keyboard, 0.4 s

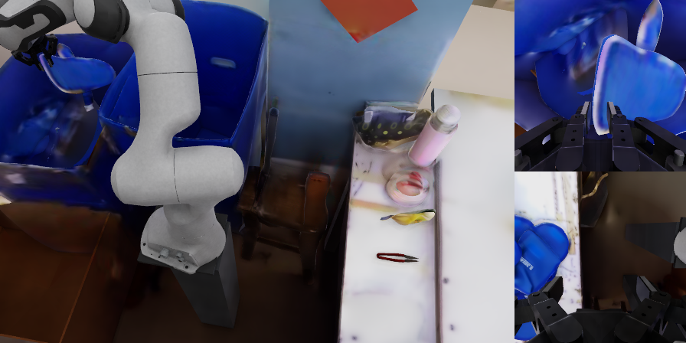R 76 712 -137, -2 100 1, -99 -2 17, 85. L -656 867 930, -10 99 10, 76 1 65, 21. Camera 1009, 0 85 53, 100 0 0

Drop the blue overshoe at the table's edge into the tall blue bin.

L> r1 z21
